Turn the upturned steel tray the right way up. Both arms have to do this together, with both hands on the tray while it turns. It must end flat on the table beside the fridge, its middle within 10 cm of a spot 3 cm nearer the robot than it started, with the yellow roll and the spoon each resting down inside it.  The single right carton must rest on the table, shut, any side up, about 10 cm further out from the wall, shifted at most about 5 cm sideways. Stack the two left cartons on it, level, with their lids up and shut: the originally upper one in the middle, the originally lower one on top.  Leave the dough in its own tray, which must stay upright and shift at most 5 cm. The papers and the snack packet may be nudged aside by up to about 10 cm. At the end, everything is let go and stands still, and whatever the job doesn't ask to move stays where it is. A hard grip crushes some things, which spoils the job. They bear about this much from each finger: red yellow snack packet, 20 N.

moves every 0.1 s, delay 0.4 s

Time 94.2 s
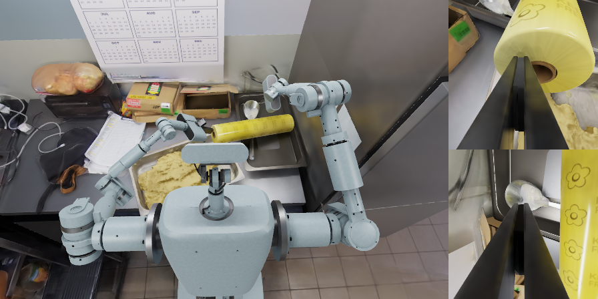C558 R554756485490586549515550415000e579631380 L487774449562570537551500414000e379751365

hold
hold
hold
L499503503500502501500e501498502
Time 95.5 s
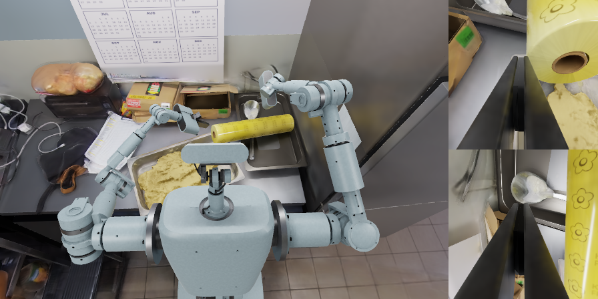C558 R548750485490586550515551415000e578629378 L480774459567570525535500406000e380746370

hold
hold
L506501500
L511504501
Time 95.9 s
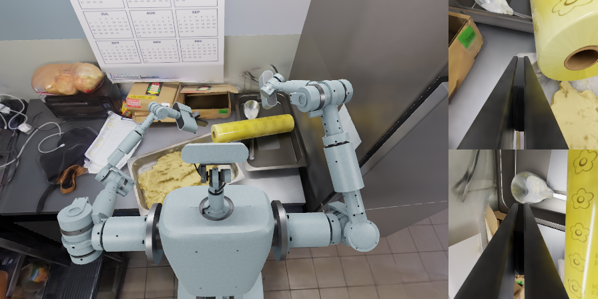C558 R548750485490586550515551415000e578629378 L479774460567570524534500406000e381745372

L513505502
L513505502
L513504501
L513504501
L513505502500499500500
L508503501
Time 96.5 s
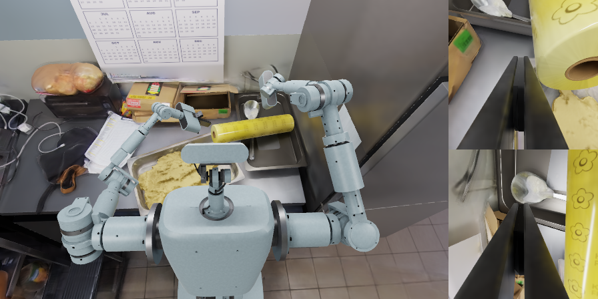C558 R548750485490586550515551415000e578629378 L484776461568569524534500406000e383745372

L504501494500498500500
L504501488
L504502486500498500500
L504502487499497500500
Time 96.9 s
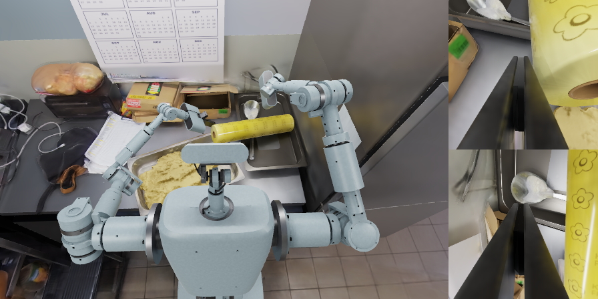C558 R548750485490586550515551415000e578629378 L490777462568569525534500406000e387745373

L504502486499497500500
L504502486500497500500
L504503486500497500500
L503502490
